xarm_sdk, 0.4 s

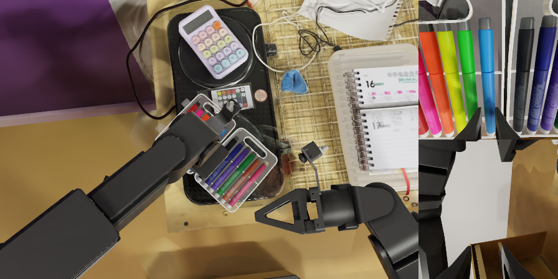R 399 -25 218, 1 97 -24, 0 -24 -97, 29. L 533 67 86, 1 -2 -100, -76 -65 1, 13. Camera 385 66 899, 21 -3 -98, -12 -99 0
right.set_servo_cartesian([398.7, -25.0, 217.6, -104.1, 0.1, -0.6])
right.set_gripper_position(247)
left.set_servo_cartesian([532.5, 67.3, 85.9, 179.4, -1.3, -49.6])
left.set_gripper_position(108)

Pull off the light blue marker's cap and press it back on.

right.set_servo_cartesian([398.4, -24.4, 220.0, -104.1, -0.1, -0.6])
right.set_gripper_position(254)
left.set_servo_cartesian([533.9, 65.5, 142.6, 180.1, -3.5, -50.0])
left.set_gripper_position(104)
